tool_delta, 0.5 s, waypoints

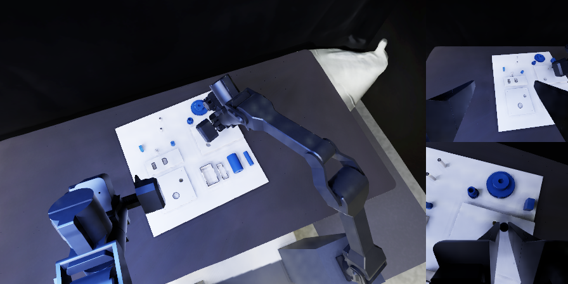R 15 737 390, -33 87 37, 75 0 66, 9. L -201 523 118, -24 65 72, 95 -1 33, 86. Camera 799, 0 92 39, 100 0 0

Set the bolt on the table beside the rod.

R424640468484500527493 L500500500500500500501
